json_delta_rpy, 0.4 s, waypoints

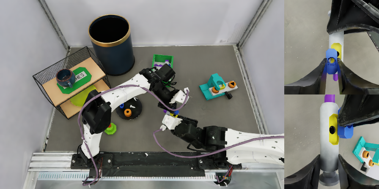R 162 -134 126, 73 32 -61, 68 -39 61, 32. L 207 -92 158, -41 -66 -63, -86 52 1, 20. Camera -157 31 965, 48 3 -87, 1 -100 -3

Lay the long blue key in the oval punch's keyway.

{"right": {"position": {"x": 0.0, "y": 0.1, "z": 0.2}, "rotation": {"roll": 0.1, "pitch": -0.1, "yaw": -0.1}, "grip": 0.00}, "left": {"position": {"x": -11.0, "y": -3.9, "z": 3.7}, "rotation": {"roll": -1.7, "pitch": 2.1, "yaw": -1.9}, "grip": 0.00}}
